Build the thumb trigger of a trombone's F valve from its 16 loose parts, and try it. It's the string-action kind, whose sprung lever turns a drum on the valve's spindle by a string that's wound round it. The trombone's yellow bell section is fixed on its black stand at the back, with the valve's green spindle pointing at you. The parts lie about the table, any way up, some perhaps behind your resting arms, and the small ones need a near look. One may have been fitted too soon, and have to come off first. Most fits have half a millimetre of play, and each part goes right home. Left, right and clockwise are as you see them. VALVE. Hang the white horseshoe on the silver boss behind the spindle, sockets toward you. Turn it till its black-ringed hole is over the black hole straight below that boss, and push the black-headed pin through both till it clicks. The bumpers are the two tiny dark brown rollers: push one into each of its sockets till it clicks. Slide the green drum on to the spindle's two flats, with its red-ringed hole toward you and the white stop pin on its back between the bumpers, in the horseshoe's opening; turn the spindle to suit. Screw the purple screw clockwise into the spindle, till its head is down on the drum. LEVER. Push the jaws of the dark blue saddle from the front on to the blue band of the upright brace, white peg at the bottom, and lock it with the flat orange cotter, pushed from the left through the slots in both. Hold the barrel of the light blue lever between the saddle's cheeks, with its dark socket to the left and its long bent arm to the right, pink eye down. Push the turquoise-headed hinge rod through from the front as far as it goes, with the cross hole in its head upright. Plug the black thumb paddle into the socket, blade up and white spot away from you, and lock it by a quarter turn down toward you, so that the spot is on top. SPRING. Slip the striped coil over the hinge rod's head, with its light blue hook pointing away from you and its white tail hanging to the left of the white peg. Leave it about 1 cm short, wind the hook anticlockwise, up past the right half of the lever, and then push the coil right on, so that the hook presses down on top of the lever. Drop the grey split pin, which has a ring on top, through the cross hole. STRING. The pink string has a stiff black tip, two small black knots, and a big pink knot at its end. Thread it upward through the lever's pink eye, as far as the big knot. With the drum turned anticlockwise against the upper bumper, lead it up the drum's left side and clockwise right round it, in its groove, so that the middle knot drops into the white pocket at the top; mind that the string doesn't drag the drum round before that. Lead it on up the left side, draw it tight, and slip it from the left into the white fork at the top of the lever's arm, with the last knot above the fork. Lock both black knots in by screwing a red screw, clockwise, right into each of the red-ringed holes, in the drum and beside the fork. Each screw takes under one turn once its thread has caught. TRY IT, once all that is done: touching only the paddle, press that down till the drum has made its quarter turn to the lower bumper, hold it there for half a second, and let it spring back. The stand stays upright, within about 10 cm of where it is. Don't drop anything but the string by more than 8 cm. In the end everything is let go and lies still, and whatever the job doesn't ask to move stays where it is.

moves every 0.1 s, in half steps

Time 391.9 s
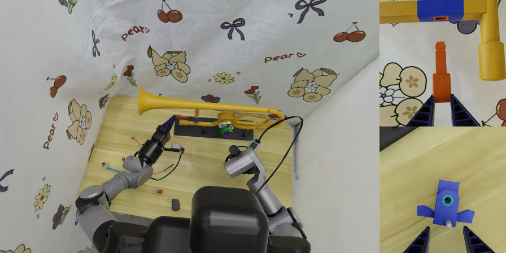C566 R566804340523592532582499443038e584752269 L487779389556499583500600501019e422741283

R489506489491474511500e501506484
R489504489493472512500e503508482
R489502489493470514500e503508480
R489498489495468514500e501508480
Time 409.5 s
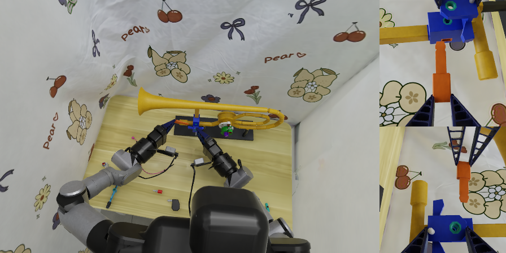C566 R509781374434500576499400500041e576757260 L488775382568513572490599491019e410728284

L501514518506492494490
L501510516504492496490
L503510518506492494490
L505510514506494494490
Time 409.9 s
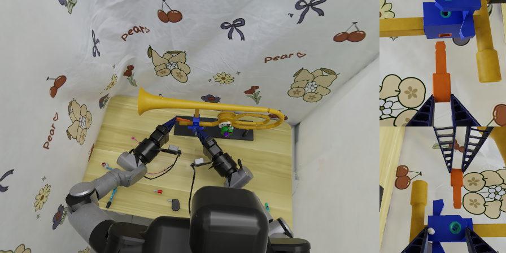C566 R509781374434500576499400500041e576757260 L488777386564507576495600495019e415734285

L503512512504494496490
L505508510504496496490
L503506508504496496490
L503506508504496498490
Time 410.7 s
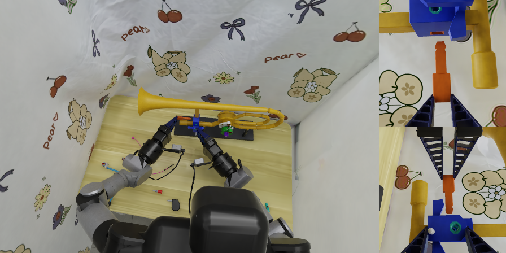C566 R509781374434500576499400500041e576757260 L489780388560502580499600498019e422739286

L500498502
L500498502
hold
L504496502
R500498500 L508494501
L510496499
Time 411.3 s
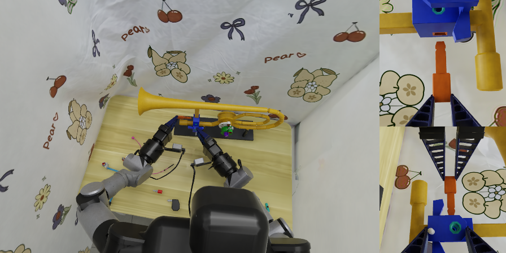C566 R509781374435500576499400500041e576757260 L490779389560501580499600499019e422739286

L508498499498502498490
hold
hold
L500504498
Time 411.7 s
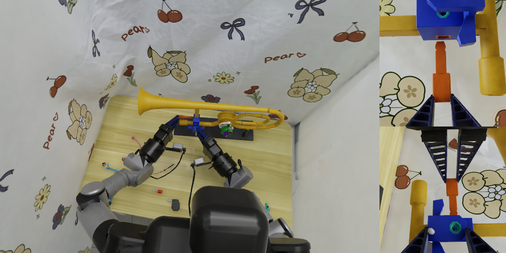C566 R509781374435500576499400500041e576757260 L491779389561501579501600498019e422739286

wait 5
L504502500
L508502499
L508500499
L504498502
L504498502
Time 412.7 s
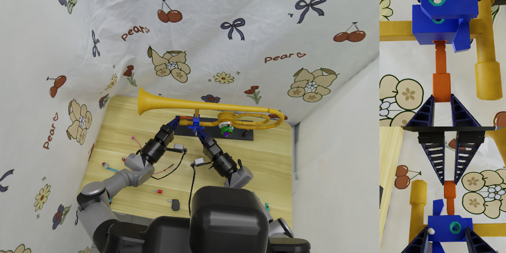C566 R509781374435500576499400500041e577757260 L492780389561502579500600498019e423739286

L504498502
L504498502
L506498502
L510498501
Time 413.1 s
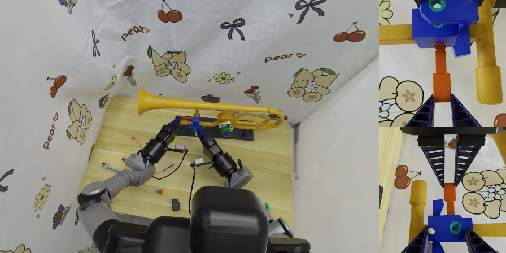C566 R509781374435500576499400500041e577757260 L494779389561502579500600498019e423740286

L508498501
L508498501
L510498499
L508500499
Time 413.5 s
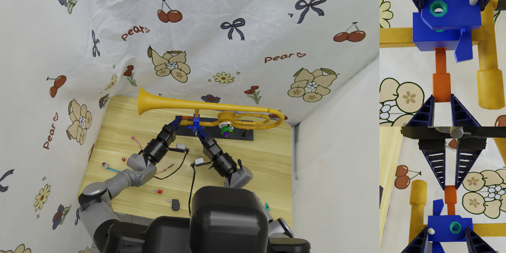C566 R509781374435500576499400500041e577757260 L494779389561501579500600498019e424740286

L510500499
L500500500
hold
hold
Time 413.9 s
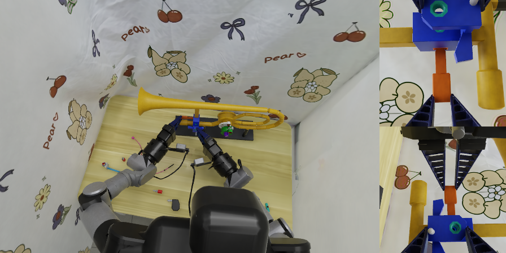C566 R509781374435500576499400500041e577757260 L494779389561502579500600498019e424740286

hold
hold
R500498500
R500496502 L502498500
hold
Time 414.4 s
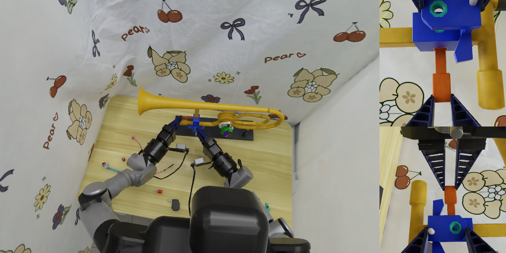C566 R509781374434501576499400500041e577757260 L494779389561501579500600498019e424740286

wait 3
L502498500
L504498500
L504498500
L506498500
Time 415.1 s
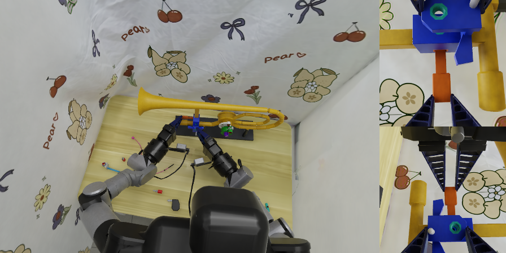C566 R509781374434501576499400500041e577757260 L495779389561502579500600498019e424740286

L506498500
L506498500
L504500500
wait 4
R500498500500500500514
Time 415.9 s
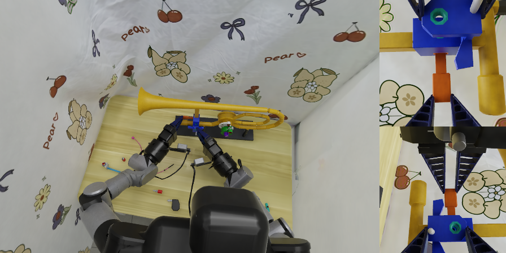C566 R509781374434501576499400500042e577757260 L496779389561502579500600498019e424740286

R500498500500500500508
R500498500500500500506
hold
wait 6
L504500500500498502490
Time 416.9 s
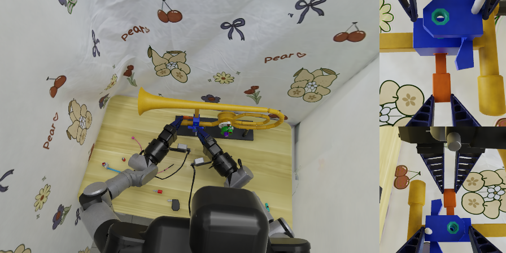C566 R509780374434501576499400500049e577757260 L496779389561502579500600498019e424740286

L506500498
L508502497
L508502499
L508502499
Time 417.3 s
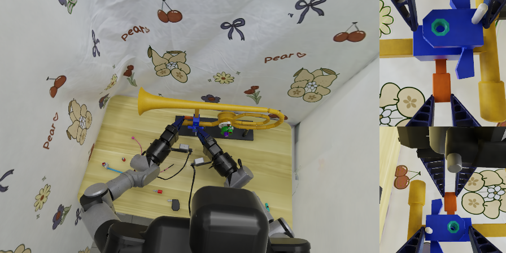C566 R509780374434501576499400500049e577757260 L498779388560502580499600498019e425741285

L508502499
L510502499
L508502499
L508502499
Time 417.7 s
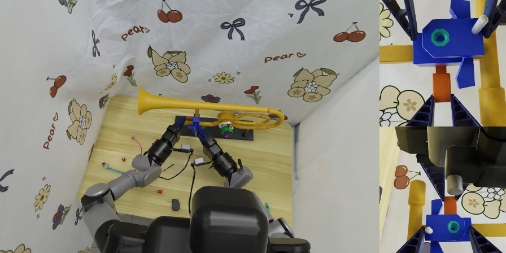C566 R509780374434501576499400500049e577757260 L499779388560502580499600499019e426742285

L510502499
L508502499
L506502500
L506502500
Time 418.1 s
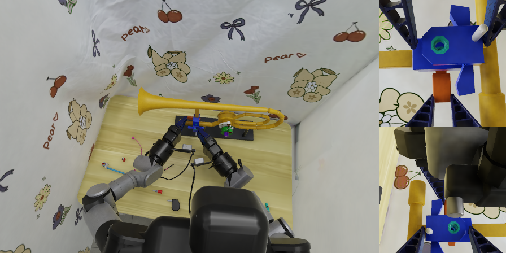C566 R509780374434501576499400500049e577757260 L501779388560502580499600499019e427743285

L506502500
L506502500
hold
hold
